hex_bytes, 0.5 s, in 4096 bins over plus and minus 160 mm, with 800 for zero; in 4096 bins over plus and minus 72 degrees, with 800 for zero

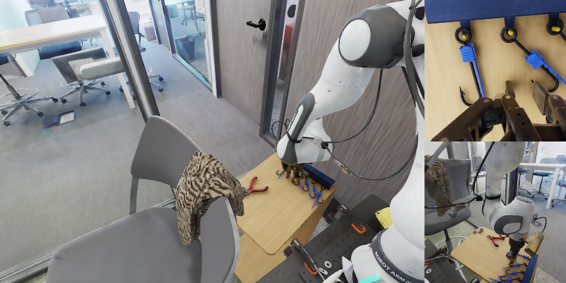R 294 799 595, -5 100 -3, 55 0 -84, 28. Camera 840, -6 67 74, 100 9 0

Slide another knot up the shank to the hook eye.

7ED7C0800800800800AE6
